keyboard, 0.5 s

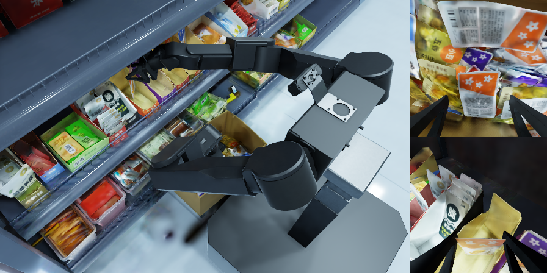R -255 771 791, -90 43 1, -2 -5 100, 57. L 30 1161 667, 12 99 4, -65 11 -75, 76. Camera 1455, 0 83 56, 100 0 0

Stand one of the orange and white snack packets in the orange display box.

R> r1 s1 x4 L> x1
